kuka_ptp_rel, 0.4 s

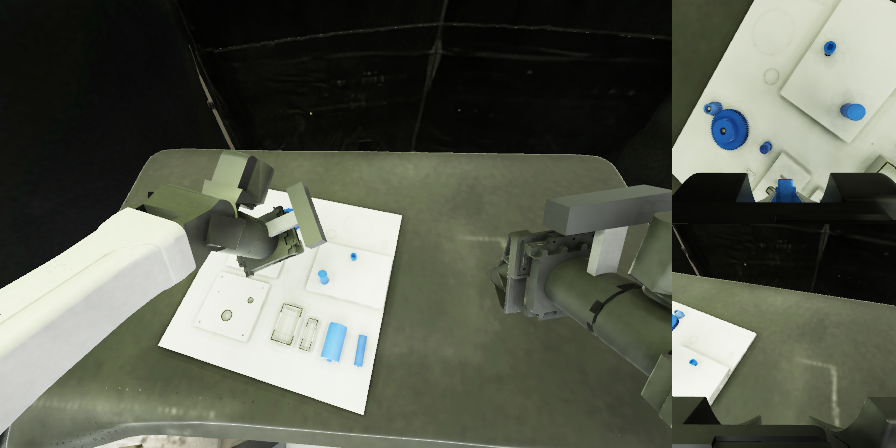R joints -3 67 53 -24 -9 -7, 332 -249 161, 78 11 -62, 15 -99 0, 48. L joints -19 110 86 -45 5 52, 405 131 74, 32 -20 -93, -91 -33 -24, 17. Camera 189 -28 543, 51 5 -86, 1 -100 -5

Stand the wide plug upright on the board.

R: GRIP(49.9)
L: PTP_REL {A1 -2.49, A2 3.80, A3 4.23, A4 -8.97, A5 -7.60, A6 6.93}
L: GRIP(0.0)
